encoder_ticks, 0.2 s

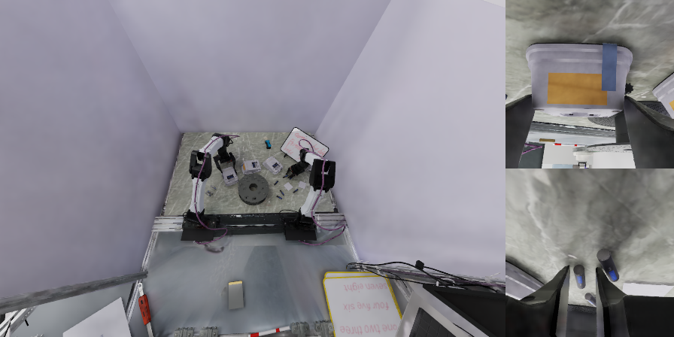R joints -7 115 73 -47 -11 55, 343 -283 14, 3 20 -98, -88 -46 -12, 24. L joints -14 136 114 -79 7 -39, 365 167 49, -20 -8 -98, 42 -91 -1, 87. Camera -160 12 972, 50 -3 -87, 1 -100 3
1972,3362,2878,1514,1920,2673,24,1886,3591,3342,1152,2131,1609,87

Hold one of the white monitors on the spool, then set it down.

1967,3365,2901,1497,1922,2668,24,1887,3582,3346,1141,2135,1611,46
